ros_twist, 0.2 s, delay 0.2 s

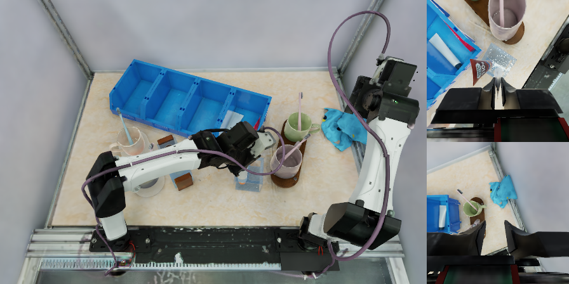R 312 -431 310, 67 -27 -69, -38 -93 0, 48. L 207 -102 155, 27 -53 -80, -89 -45 0, 12. Camera -159 -26 964, 49 2 -87, 0 -100 -3

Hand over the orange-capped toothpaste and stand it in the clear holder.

right_twist: {linear: {x: 0.000, y: 0.000, z: 0.000}, angular: {x: 0.00, y: 0.00, z: 0.00}}
right_gripper: {position: 0.047}
left_twist: {linear: {x: 0.000, y: -0.001, z: 0.003}, angular: {x: -0.02, y: 0.00, z: 0.00}}
left_gripper: {position: 0.000}
